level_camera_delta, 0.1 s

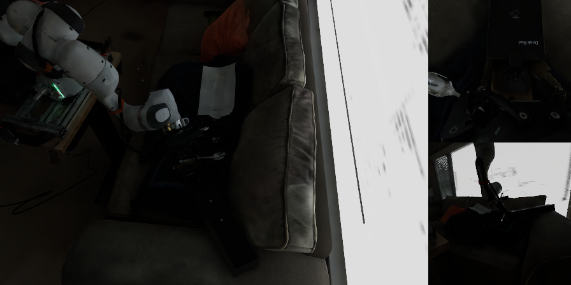R -109 1141 610, 29 78 -56, -87 -2 -49, 85. Camera 1269, 0 84 54, 100 0 0

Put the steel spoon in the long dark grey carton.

R500500500500500500499
